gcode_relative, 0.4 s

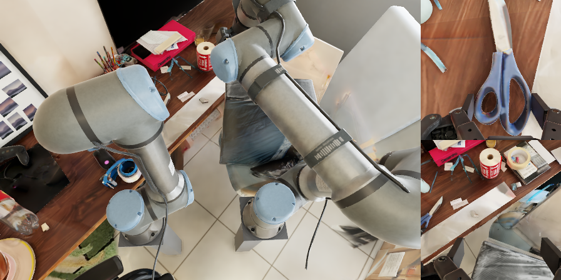R 459 -139 426, 46 10 -88, 22 -97 1, 88. L 457 205 31, 30 -16 -94, -44 -90 1, 70. Camera -191 -34 971, 49 -1 -87, -4 -100 -1

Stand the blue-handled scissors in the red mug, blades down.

T2 G91 G1 X-0.4 Y-0.4 Z71.3 A0.0 B0.0 C0.0 S29.5
